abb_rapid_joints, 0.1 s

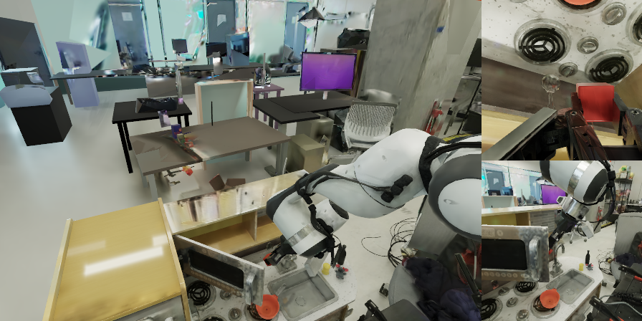R joints 15 21 4 -129 88 171 -98, 577 151 275, 41 33 -85, -54 84 7, 30. Camera 37 474 991, 82 -32 -47, -36 -93 0
MoveAbsJ [14.6,20.7,3.8,-129.0,87.7,170.8,-98.1], vmax, fine, tool0;
g_MoveTo 29.5;

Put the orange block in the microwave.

MoveAbsJ [19.7,22.4,-1.0,-125.4,105.7,169.4,-115.5], vmax, fine, tool0;
g_MoveTo 0.0;
